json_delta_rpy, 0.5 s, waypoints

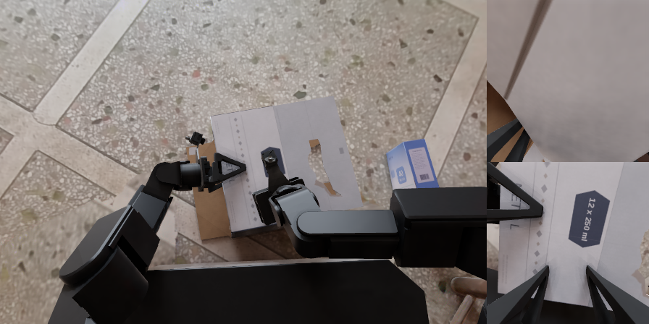R 333 -38 171, 27 9 -96, 30 -95 -1, 57. L 403 42 113, 6 -98 -20, 1 -20 98, 99. Camera 226 64 950, 23 -5 -97, -5 -100 4

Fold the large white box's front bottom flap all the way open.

{"right": {"position": {"x": -6.5, "y": 0.4, "z": -4.9}, "rotation": {"roll": -0.6, "pitch": 1.0, "yaw": -0.3}, "grip": 0.56}, "left": {"position": {"x": -1.7, "y": -1.6, "z": 11.0}, "rotation": {"roll": 0.8, "pitch": -0.5, "yaw": -1.4}, "grip": 1.00}}
